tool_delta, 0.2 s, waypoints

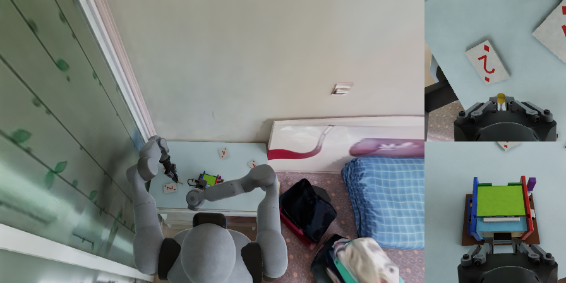R -59 1342 540, 15 87 47, 95 -1 -30, 31. L -251 1349 612, 34 84 -43, 31 33 89, 13. Camera 1396, -1 83 56, 100 2 0

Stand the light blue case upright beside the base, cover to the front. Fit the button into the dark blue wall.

R498499504500500500485 L500500500500500500487
